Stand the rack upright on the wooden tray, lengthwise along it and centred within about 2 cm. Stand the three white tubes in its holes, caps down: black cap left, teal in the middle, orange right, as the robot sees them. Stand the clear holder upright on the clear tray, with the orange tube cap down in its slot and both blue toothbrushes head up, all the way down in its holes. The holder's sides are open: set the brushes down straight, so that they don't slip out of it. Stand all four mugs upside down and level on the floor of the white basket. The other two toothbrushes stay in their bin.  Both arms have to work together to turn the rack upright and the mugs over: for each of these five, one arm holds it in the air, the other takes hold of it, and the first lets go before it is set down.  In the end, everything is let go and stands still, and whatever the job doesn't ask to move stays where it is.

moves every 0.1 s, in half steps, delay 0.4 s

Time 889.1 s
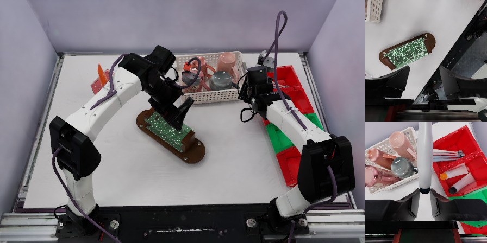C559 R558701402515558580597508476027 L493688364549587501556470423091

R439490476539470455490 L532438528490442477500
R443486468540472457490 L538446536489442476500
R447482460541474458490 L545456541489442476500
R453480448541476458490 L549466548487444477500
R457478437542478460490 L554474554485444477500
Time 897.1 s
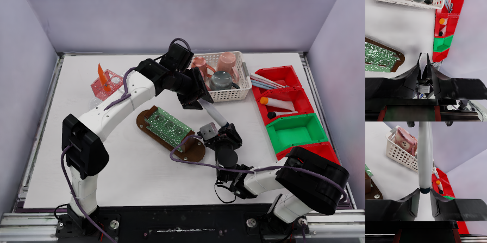C559 R538706371498503600575434504027 L521681377559576528576436513042

L501504504
L501504502
L500504500
hold
hold
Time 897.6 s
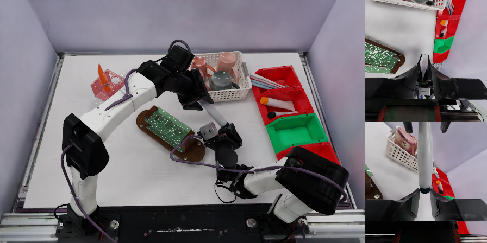C559 R538706371498503600575434504027 L521683377558576530576437514042

hold
L500502500498502501460
L500502500498502501460
L500502500498502501471
L502500499498502501490
L502500499498502501490
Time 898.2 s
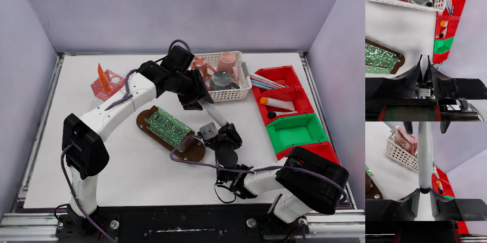C559 R538706371498503600575434504027 L521683377558576530576437514030

L502500499498502501490
hold
hold
hold
hold
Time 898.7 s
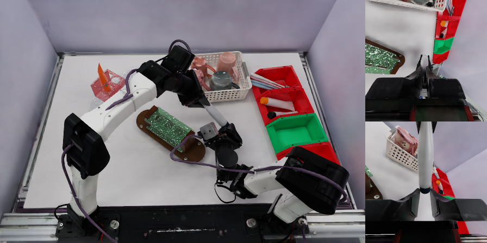C559 R538706371498503600575434504027 L522684378557576530576437514011

hold
R497500500500500500514
R497500500500500500511
R497500500500500500511
L500494500
L501492502
L501490502
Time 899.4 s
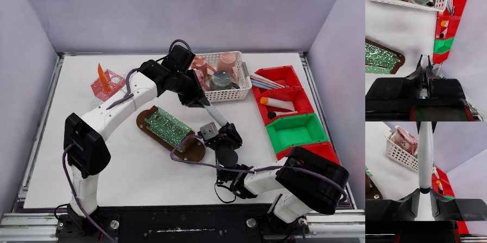C559 R538706371498503600575434504032 L521684378557577529577438514011

L501490502
L501492502
L501492502
L501492502
L501492502
L501492502
L501492502
L501492502
L501492502
L501492502
L501494502
L500494500
L500494500
L499496498
L499496498
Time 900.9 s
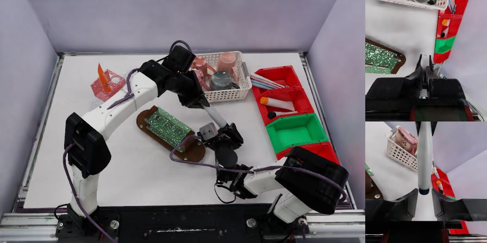C559 R538706371497504600574433504038 L521685377557577528577438514011

L499496498
L499496498
L499496498
hold
hold
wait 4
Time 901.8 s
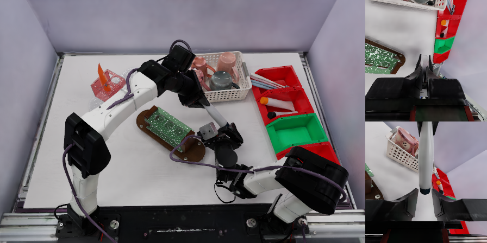C559 R538706371497503600575434504038 L522684377557577529577437514011

hold
hold
hold
R503500500
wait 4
R501500492 L488496504503502500490
R501500482 L477490510508506501490
R502498463 L455476520517512502490
R505498448 L435462527525518503490
R514502449 L432464530526518505490
R519512463493506498500 L425466527530522507490
R519520478490508497500 L425468520534528512490
R516522485490506497500 L437478513529528511490
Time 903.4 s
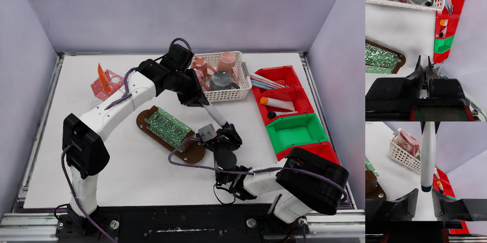C559 R535704368495502600576435505038 L519681379559575531577436508011

R507524515485508507500 L438480505534528514490
R499526544479510516500 L444482495538530516490
R499526571471514528500 L453486478545532519490
R500532586464516532500 L462482476551534517490
R509548577459514532500 L466482478555532516490
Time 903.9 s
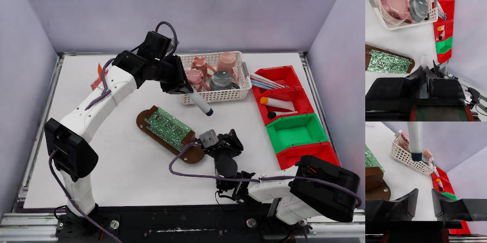C559 R536704364497503600577436504038 L507673384561570538578438490011

R513560566454512533500 L471482485557530519490
R523562553453514534500 L471486489559528520490
R529558544454516535500 L472490494560526522490
R533552533455520537500 L473494491560526522490
R537550525456522539500 L473494491561524524490
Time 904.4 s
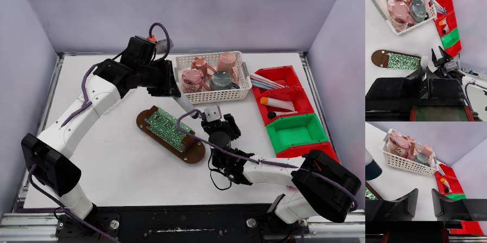C559 R537703378508515599588453500038 L497670377562566543578450464010

R541546517456524539500 L471494492563522522490
R544542511459526539500 L471494495563522522490
R545538503459528539500 L472496499561520524490
R546536497460530540500 L472496504560518522490
R544532491462532539500 L482498509549512521490
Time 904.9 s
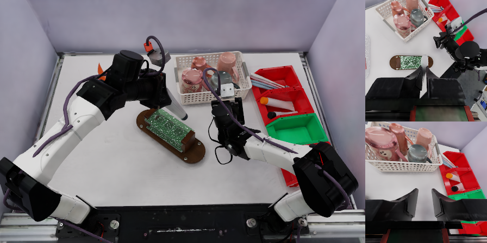C559 R543707390515538591597476494038 L490669369564557552574475437010

R545528486462534539500 L488502514539508518490
R545524480464534538500 L497516522522504516490
R546520477465536540500 L501534527509502515490
R546518472465538540500 L502558526496500518490
R544516469465540540500 L501574524487500520490
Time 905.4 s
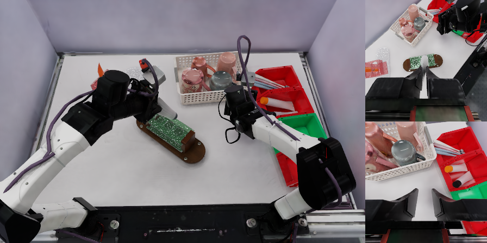C559 R552708394521557580597497477038 L484669364565548559567501426010

R542512465466540538500 L503578523486498521490
R539510462466540538500 L499574518485498519490
R538506458466542538500 L497556515489498516490
R537504456466542538500 L495544514494498512490
R535502453468544537500 L495536514496498511490
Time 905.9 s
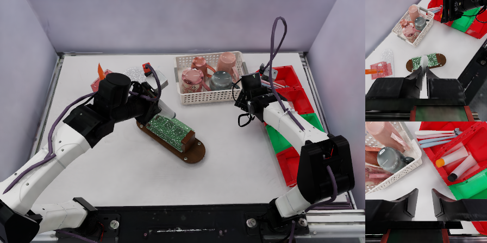C559 R560706394523572566588514454038 L484673366563552558565504424010

R532500450468544537500 L498534514497498510490
R531498448468546537500 L498534514497498510490
R530494447468546537500 L498534514497498510490
R529498455468546537500 L498530514497498510490
R526502462468546537500 L499520511500498507490
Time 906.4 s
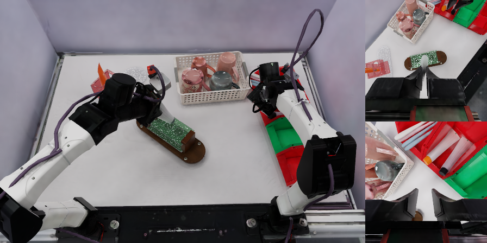C559 R568703392522583551569524432038 L484676366562555556565503424010

R524516482468546534500 L499504508
R520526493470544533500 L500496503
R512526493474536528500 L502492503
R507528490477528523500 L503492500
R503524485479522519500 L503492500
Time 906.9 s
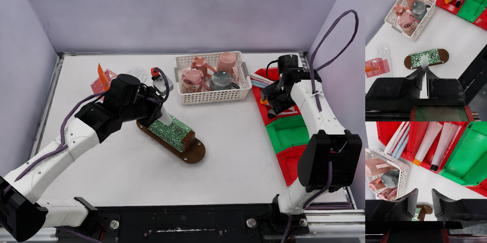C559 R575700391517591538546527415038 L483681367559559555566505425010

R505524486481518515500 L503492500
R505524486481516515500 L502494499
R506522485481514512500 L502494499
R504520482483510511500 L502496499
R503520480483508508500 L502496499
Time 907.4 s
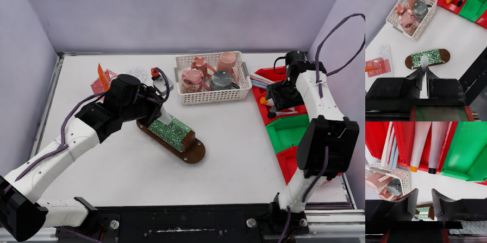C559 R578704394511596526526523406038 L483681368558559556566506425010

R501522479483506508500 L502496499
R500518477485506507500
R500512477486506505500
R500506477489504506500
R500504477489504506500
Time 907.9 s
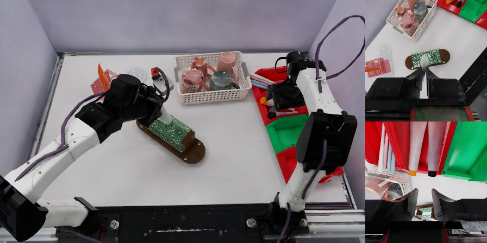C559 R579707395510597522521519404038 L483681368558559556566506425010

R500506477489504506500
R500506477489504506500
R500504480489504506500
R499504486492502503500
R498504491
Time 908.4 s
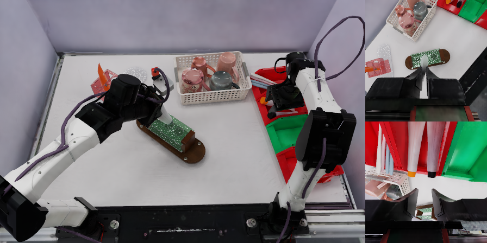C559 R579708395509597521520518404038 L483681368558559556566506425010

R498502497
hold
hold
hold
hold
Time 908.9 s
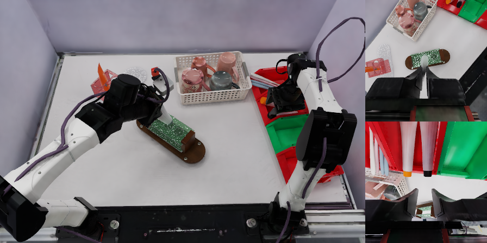C559 R579708393507598516519515403038 L483681368558559556566506425010

R501504502499500498500 L502500499
R502508503497500500500 L502502499497500500490
R504522502493502500500 L502506499
R505530504490502500500 L502512499496500501490
R504542502488502501500 L500518497494500502490
R506548501486502501500 L499526496492498503490
R506548501486502501500 L500532497491498505490
R504546502486500501500 L502538499488498507490
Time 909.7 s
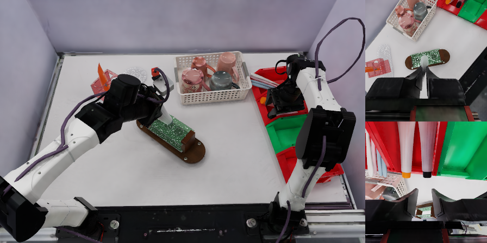C559 R579711393507599514518512402038 L483681367559559556566506425010

R502532503490500500500 L504544505481498512490
R502520503 L507550512475498517490
R502506503 L514554522467498523490
R504502505 L518550527464498525490
R502500506 L517554525464498528490
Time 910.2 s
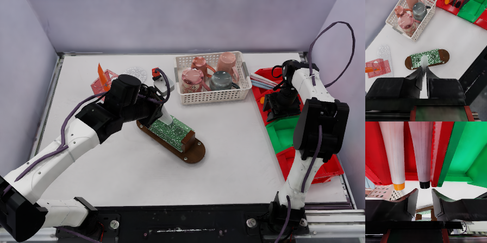C559 R579721393506600503518502402038 L484681367559559556565506425010

R502500509 L512564516462498529490
R500500507 L500568500465498527490
R501500514 L490580490465498527490
R500498520504498499500 L485590484465496527490
R500498520 L481590479467496526490
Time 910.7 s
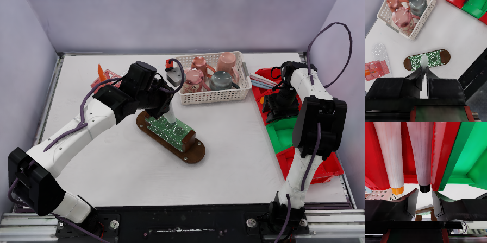C559 R579723393505600501518500402038 L490684375553570547565502424010

R500498520 L480592477467496526490
R499498521 L476594473467496526490
R498498524506498498500 L476594473467496526490
R497498520 L474594472467496526490
R496498518506498498500 L472594471467496526490
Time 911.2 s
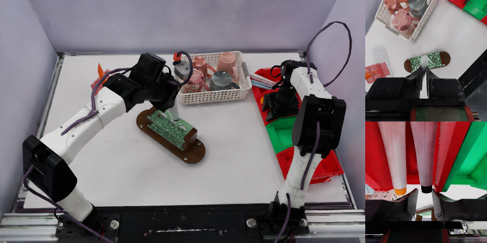C559 R580723394505600502517501402038 L492684378552572545565502424010

R494496525506498498500 L471594469467496526490
R494496525506498498500 L471596469467496526490
R493498523506496498500 L471596469467496526490
R492498516504496499500 L471594469467496526490
R491498515504496499500 L471594469467496526490
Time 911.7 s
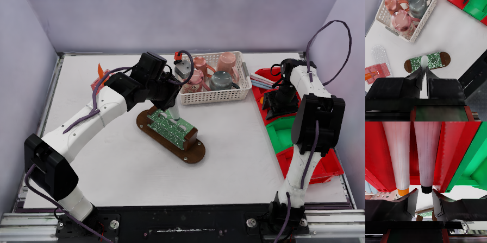C559 R580723397505600502517501402038 L492684378552573545564502424010

R491498515506496498500 L473594468467496526490
R491498515506496498500 L471596469467496526490
R491498515506496498500 L471596469467496526490
R491498515506496498500 L471594469467496526490
R493498513506496498500 L471594469467496526490
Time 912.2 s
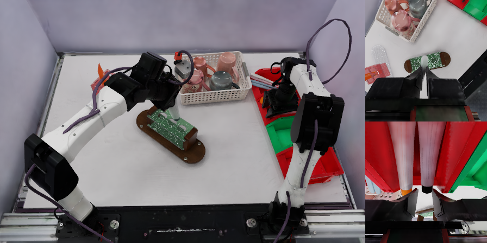C559 R580723398505600503517502402038 L492684378552573545564502424010

R494498512 L471594469467496526490
R500498510 L471596469467496526490
R502498509 L471594469467496526490
R500498507 L471594469467496526490
L471594469467496526490
L471594469467496526490
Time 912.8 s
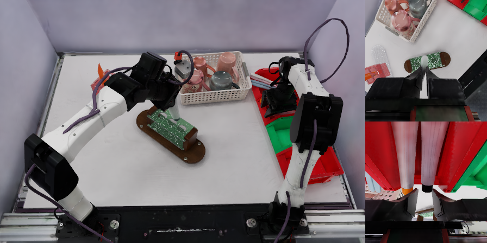C559 R579723399506600504519503402038 L492684378552573545564502424010

R502500496 L471594469467496526490
R502500496 L471596469467496526490
R502500496 L471594469467496526490
R502502496 L471594469467496526490
R502500496 L471594469467496526490
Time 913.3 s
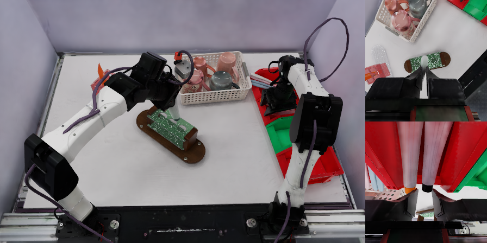C559 R579722400506600506519505402038 L492684378552572545564502424010

R502500496 L471596469467496526490
R502500496 L471596469467496526490
R502500496 L471594469467496526490
R502500496 L471596469467496526490
R502500496 L471594469467496526490
R502500496 L471594469467496526490
R502500496 L471596469467496526490
R502500496 L471594469467496526490
R505502496497504500500 L474588472470496523490
R506502495496506501500 L475580474471496522490
R514504495492512499500 L481562482479498516490
R521506494489518499500 L487542487486498511490
R525506496489522499500 L492520493490498507490
R525506493489522499500 L496500498497500502490
R522504493492518499500 L492488493500500500490
R516502495493514498500 L490480490503498498490
R511502494494510499500 L480476477510498493490
R509502495496508498500 L470472468514498489490
R509504495496508498500 L472482471511498491490
